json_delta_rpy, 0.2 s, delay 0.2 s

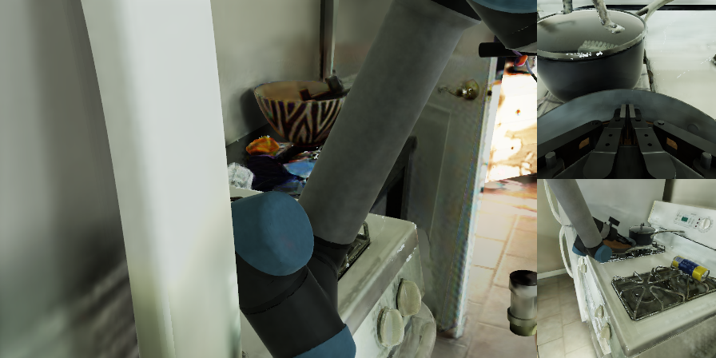R 625 312 73, 87 0 -49, 0 -100 0, 1. Camera 131 792 467, 44 -83 -35, -88 -47 0

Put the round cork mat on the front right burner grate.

{"arm": {"position": {"x": -1.2, "y": 0.5, "z": -0.1}, "rotation": {"roll": -0.2, "pitch": 4.9, "yaw": 0.0}, "grip": 0.00}}
